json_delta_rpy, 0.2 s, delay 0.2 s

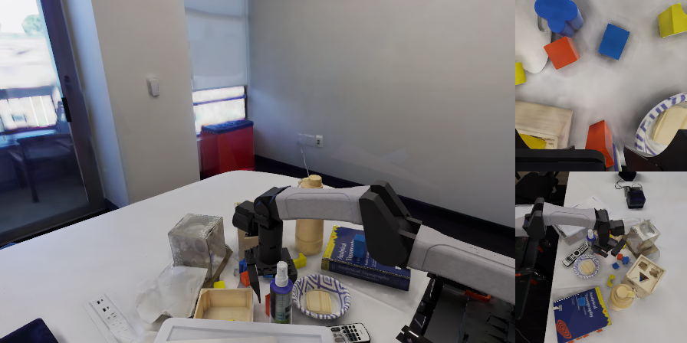R 521 49 58, 8 -7 -99, -65 -76 0, 64. Camera 174 512 619, 60 -71 -37, -77 -63 -2

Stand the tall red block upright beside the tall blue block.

{"arm": {"position": {"x": -1.0, "y": 0.2, "z": -0.6}, "rotation": {"roll": 0.0, "pitch": 0.2, "yaw": 0.0}, "grip": 0.25}}
